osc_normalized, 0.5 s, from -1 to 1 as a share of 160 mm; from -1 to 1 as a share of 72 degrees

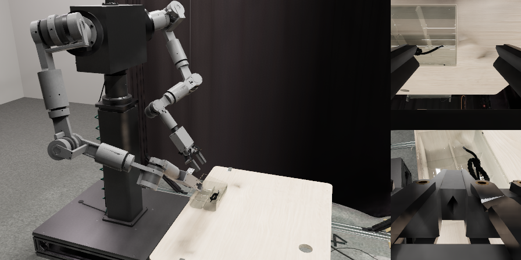R 384 -111 94, 17 74 -64, 97 -22 0, 0. L 339 50 114, 61 0 -79, -1 100 0, 74. Camera 849 -1408 860, -33 88 -34, 94 35 0

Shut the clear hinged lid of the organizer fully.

[-0.015, 0.001, -0.032, -0.015, 0.000, -0.005, 0.99, 0.002, 0.002, -0.001, 0.000, 0.000, 0.000, -0.99]
